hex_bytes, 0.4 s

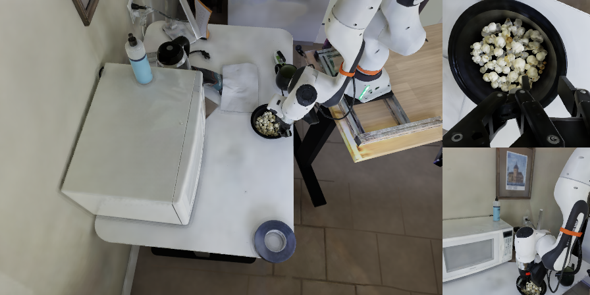R 239 1167 671, -8 97 22, 26 24 -94, 38. Camera 1275, 0 90 44, 100 0 0

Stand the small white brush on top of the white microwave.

7C62D27EF825875BFB913
